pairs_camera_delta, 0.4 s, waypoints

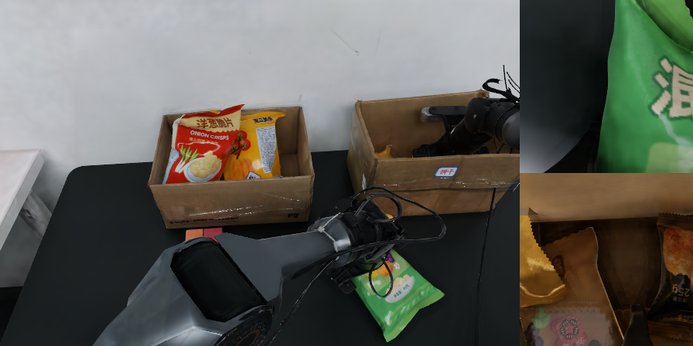R 384 -14 813, 3 37 93, 100 -2 -2, 53. L 196 161 684, 25 39 89, 77 -63 6, 93. Camera 656, -4 -67 -74

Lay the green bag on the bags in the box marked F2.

R: position x=+1 y=+0 z=+0 rotation rx=+0.0 ry=-0.1 rz=+0.0 grip=+1 | L: rotation rx=+0.1 ry=+0.3 rz=+0.1 grip=-8
